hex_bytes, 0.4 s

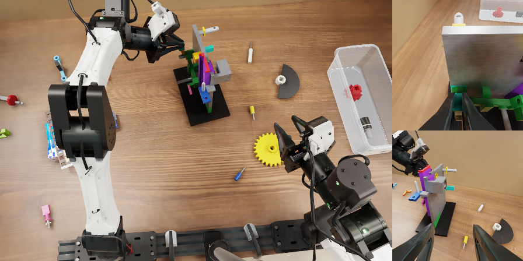R 194 650 273, -42 14 90, 91 0 42, 42. L -50 720 540, 84 49 24, 28 0 -96, 9. Camera 891, -1 93 37, 100 1 0

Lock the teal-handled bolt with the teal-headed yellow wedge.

8008008008008008008E97EC8118038027F87FBF05
